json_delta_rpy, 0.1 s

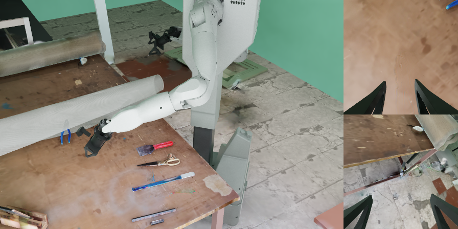R 446 -243 207, 80 1 -60, 31 -86 40, 89. L 419 746 98, 54 -2 -84, -1 -100 1, 43. Base. Camera -368 2001 1297, 23 -79 -56, -96 -28 0

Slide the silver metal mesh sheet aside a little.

{"left": {"position": {"x": 13.1, "y": -8.0, "z": 1.3}, "rotation": {"roll": 0.3, "pitch": -0.3, "yaw": -3.6}, "grip": 0.55}}
